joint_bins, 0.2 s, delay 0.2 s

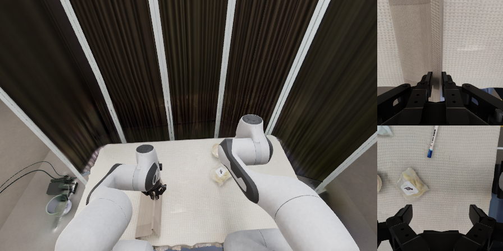R joints -1 -40 -1 -153 0 112 45, 332 -257 319, 0 0 -100, -100 2 0, 85. L joints -2 -34 -17 -163 -12 119 -52, 270 161 203, -18 3 -98, -1 -100 -3, 14. Camera -109 -19 1086, 70 -2 -71, -6 -100 -4

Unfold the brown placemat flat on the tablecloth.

128 128 128 128 128 128 128 255 129 128 127 128 126 129 129 0
